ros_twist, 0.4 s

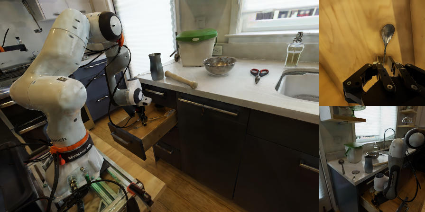R 468 181 -291, 3 -1 -100, 32 95 0, 22. Camera -89 -562 369, 61 61 -50, 65 -75 -13

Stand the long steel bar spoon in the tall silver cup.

twist: {linear: {x: 0.000, y: 0.001, z: -0.014}, angular: {x: 0.00, y: 0.00, z: 0.00}}
gripper: {position: 0.022}
